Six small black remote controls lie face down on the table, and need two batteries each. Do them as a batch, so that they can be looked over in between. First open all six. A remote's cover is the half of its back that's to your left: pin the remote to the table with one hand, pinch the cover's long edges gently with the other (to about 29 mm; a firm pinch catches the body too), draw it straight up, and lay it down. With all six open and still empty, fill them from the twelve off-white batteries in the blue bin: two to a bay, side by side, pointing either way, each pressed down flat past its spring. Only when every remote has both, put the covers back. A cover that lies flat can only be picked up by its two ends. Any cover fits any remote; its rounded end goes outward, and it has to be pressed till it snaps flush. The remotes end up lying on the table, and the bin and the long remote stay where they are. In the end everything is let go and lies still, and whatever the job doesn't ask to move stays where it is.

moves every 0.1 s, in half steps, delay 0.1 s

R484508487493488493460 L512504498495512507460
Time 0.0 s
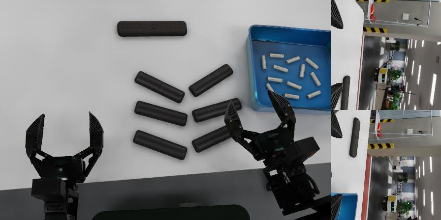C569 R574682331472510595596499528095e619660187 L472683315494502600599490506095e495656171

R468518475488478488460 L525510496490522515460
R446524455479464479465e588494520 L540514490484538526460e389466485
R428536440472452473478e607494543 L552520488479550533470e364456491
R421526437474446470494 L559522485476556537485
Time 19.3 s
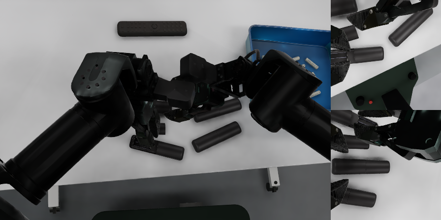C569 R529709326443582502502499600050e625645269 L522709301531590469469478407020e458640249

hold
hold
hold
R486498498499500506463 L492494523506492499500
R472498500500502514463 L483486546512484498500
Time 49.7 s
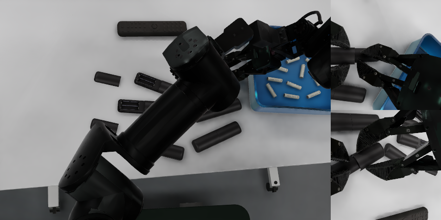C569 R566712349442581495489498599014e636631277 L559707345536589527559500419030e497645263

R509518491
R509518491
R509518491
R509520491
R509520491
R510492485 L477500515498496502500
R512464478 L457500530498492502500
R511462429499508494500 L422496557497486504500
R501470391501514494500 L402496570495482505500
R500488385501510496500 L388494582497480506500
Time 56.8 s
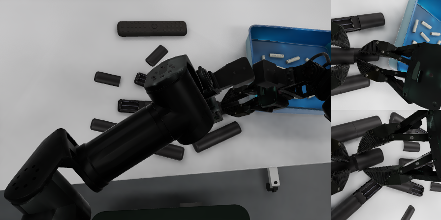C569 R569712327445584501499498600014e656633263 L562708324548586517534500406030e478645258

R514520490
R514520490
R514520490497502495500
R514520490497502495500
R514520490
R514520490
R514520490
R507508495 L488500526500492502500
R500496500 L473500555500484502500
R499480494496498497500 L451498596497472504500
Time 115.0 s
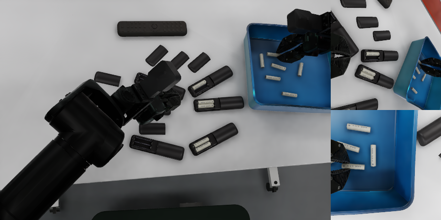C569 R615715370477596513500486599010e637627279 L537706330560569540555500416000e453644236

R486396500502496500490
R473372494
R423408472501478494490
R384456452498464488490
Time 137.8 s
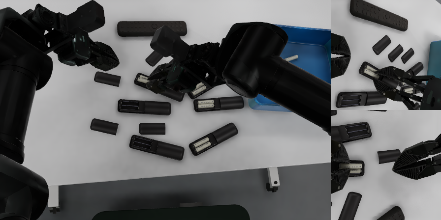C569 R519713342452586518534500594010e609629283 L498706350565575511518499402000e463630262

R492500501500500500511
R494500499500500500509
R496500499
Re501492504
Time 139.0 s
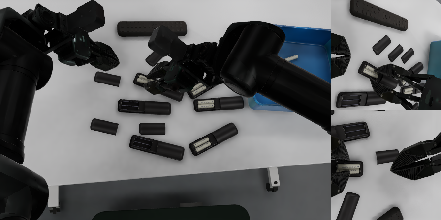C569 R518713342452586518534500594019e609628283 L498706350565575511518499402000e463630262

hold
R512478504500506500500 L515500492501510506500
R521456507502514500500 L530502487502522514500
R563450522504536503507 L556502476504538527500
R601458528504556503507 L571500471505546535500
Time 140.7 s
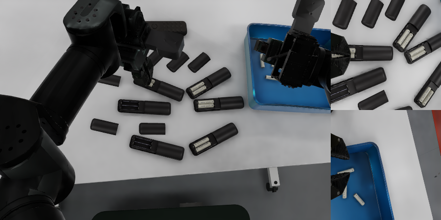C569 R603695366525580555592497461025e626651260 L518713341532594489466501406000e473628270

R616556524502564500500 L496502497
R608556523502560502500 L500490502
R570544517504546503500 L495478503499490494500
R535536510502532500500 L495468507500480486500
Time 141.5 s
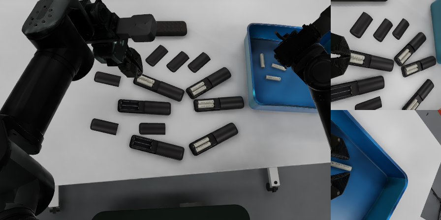C569 R626709371548579538563499422025e621649264 L508706346555584500496502400000e464629264

L429500525498460473500
L443502517497470481500
L472500510498486490500
L489502504
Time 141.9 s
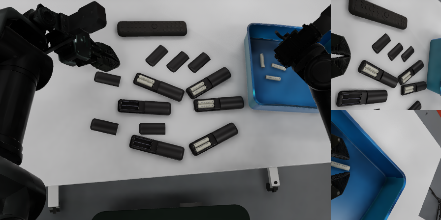C569 R627709371548579538563499422025e622649265 L497706350565575511517500401000e462630262

hold
Le499506494
Le497506493
hold
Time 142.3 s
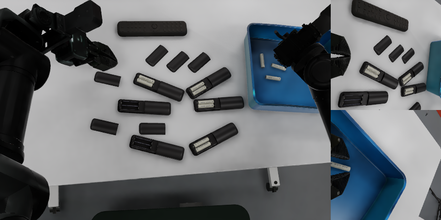C569 R626709371548579538563499423025e622649265 L497706350566575512518500402000e463630262

hold
hold
hold
hold
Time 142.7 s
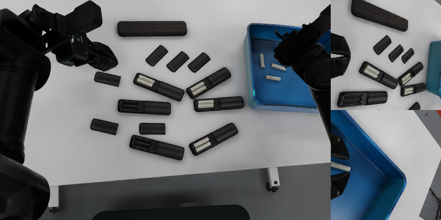C569 R626709371548579538563499423025e622649265 L497706350566575512518500402000e463630262

hold
hold
R503516496500502500500
R505534495
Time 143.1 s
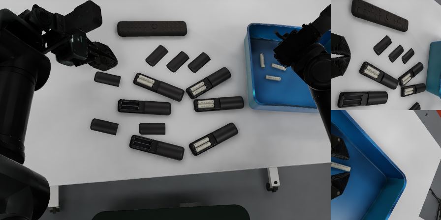C569 R626709371548579538563499422025e622649265 L497706350566575512518500402000e463630262

R501534494
R499526494
R496514497
R498510498
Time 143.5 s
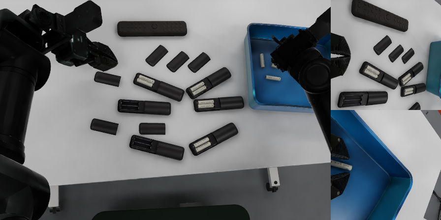C569 R627714370548579538562499422025e621649265 L497706350566575512518500402000e463630262

R498506500500500500481e511494506
R498504500500500498481e515492506
R504498501501500496486
hold
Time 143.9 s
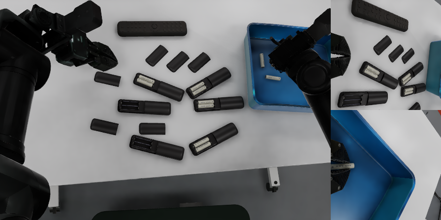C569 R626715371548579538563499422010e622649265 L497706350566575512518500402000e463630262

R504500499
R504500499
hold
hold
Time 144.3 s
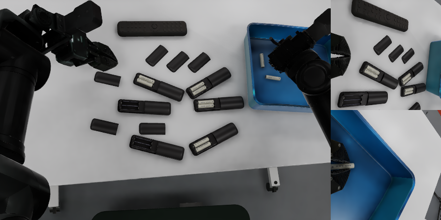C569 R627715370549579538562499422010e623648265 L497706350566575512518500402000e462631261

hold
R496474497 L488498472500506498500
R492448497 L476498444501512496500
R455434491504476503490 L452504407501518492500
R421436477506452503490 L443504384502522490500
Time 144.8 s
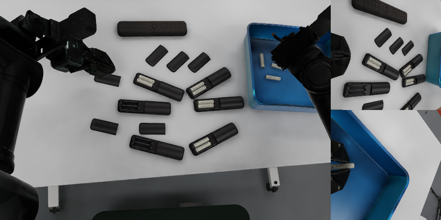C569 R623706370546579541567500426010e626649263 L494705340569572506509500400000e457632256

R398446464508440503490 L445508400499518492500
R389454460508436503490 L461506427499514494500
R383458459508434503490 L481502467
R381460457508434501490 L490502488
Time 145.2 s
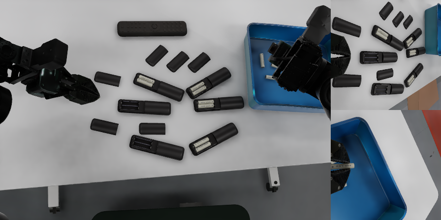C569 R601696362521577560593504462010e636651256 L486706325573569499498500400000e451633248

R383474457508436501490
R383488457506436503490
R381504455506436503490
R379510459508436501490
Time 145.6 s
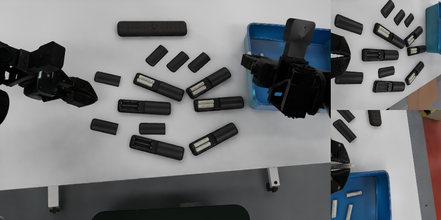C569 R576693354489574566599507508010e642649255 L486706325573569499498500400000e450633248

R379516457508434501490
R380516455508434501490
R383518457508436501490e490486527
R380518455506436501490e479486533
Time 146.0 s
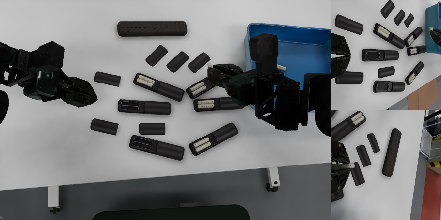C569 R551697345458570558584507554010e643646259 L486706325573569499499500400000e450633248

R380518455506438501490
R379516457508436503490
R379518457508436501490
R381520457508436501490
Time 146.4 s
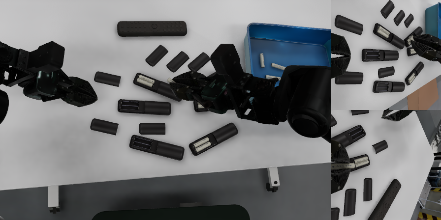C569 R530700336437567538556506583010e638642266 L486706325573569499499500400000e450633248

R383522459506438501490
R396530464506444499490
R431532477506456501490
R463536488504468501490
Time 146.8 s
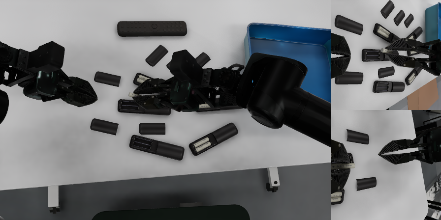C569 R506705327424564509513502599010e624638275 L486706325573569499499500400000e450633248

R492528501502486498490
R496510499
R496498497
hold
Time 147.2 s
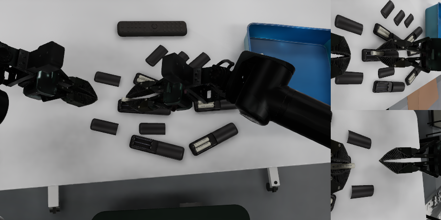C569 R505709327424565505507501600010e620637276 L486706325573569499499500400000e450633248

hold
R496510499
R496520499
R498520498
R499516496
R503508496
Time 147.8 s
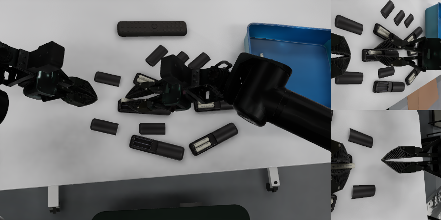C569 R505711328424565505507501600010e619638276 L486706325573569499499500400000e450633248

R509506495
R513506496
R513506496
R509502495498500500514
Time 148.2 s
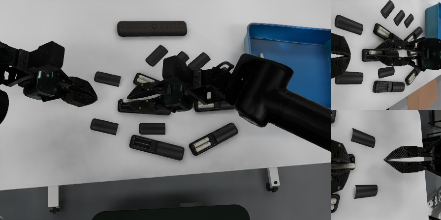C569 R506712328424565505507501600010e619638276 L486706325573569499499500400000e450633248

R509502497498500500511
R505502497500500500509
hold
hold
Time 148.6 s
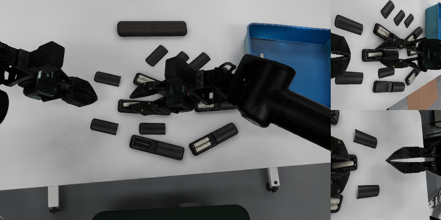C569 R507712327424565505507501600019e620638276 L486706325573569499499500400000e450633248

hold
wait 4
R504490501499496492500
R506482499501492482500
R504476501503486466500
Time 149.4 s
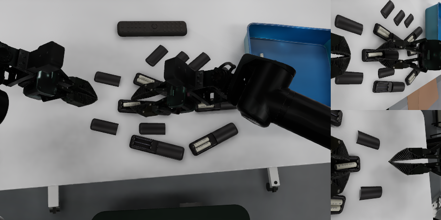C569 R509713327427568504506501600019e619636277 L486706325573569499499500400000e450633248

R503482496501480452500
R498482500502482460500
R499486506504486472500
R506498503502494484500
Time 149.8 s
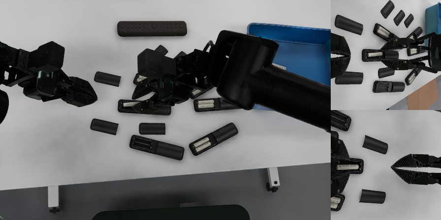C569 R510710326448585497495500600019e609626284 L486706325573569499499500400000e450633248

hold
hold
hold
hold
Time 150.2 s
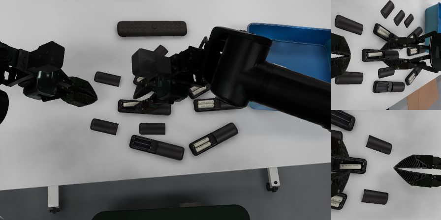C569 R511710326452588497493500600019e606624285 L486706325573569499499500400000e450633248

R498504500
R498508500
R498514500
R498518500
R500516498
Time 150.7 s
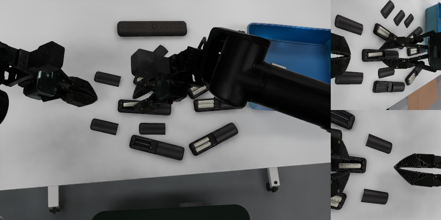C569 R510712327452588497493499600019e606624285 L486706325573569499499500400000e450633248

R500510498
R500506498500500500487
R500504498500498500487
R500502498500498500490
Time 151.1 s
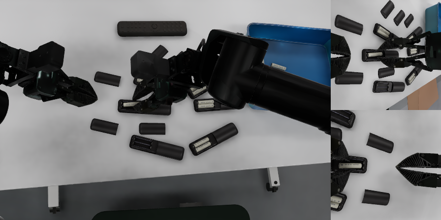C569 R510713327452588497493499600013e605625284 L486706325573569499499500400000e450633248

hold
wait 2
R498492500499502506500
R498480500498504512500
R497484504498506524500
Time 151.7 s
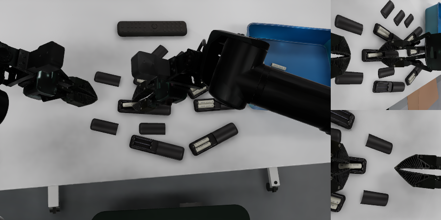C569 R510712326449586497494500600009e609627283 L486706325573569499499500400000e450633248

R495492503498508536500
R502502500498510538500
R502504500498510538500
R498500500497508534500
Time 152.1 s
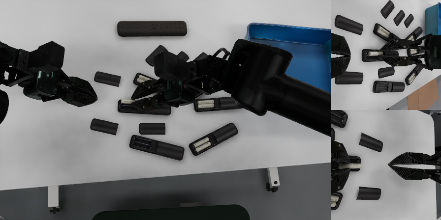C569 R508710327428569500499499600009e618633280 L486706325573569499499500400000e450633248

R504504501496508526500
R504502503498506514500
R504502503
R499498504
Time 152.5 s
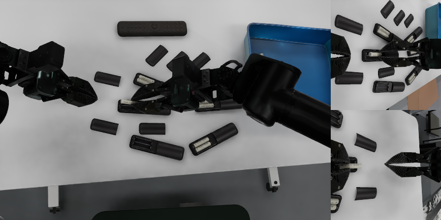C569 R509710326421561501502501600009e622638276 L486706325573569499499500400000e450633248

R501496506
R501498504
R499498504
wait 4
R502506502
R502512502
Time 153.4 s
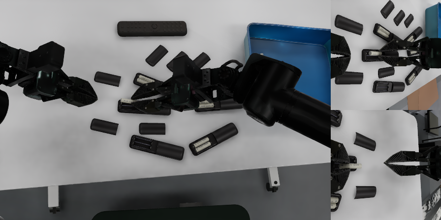C569 R509710327421561502503500600009e622638276 L486706325573569499499500400000e450633248

R500514500
R497512495
R501508494
R507508495
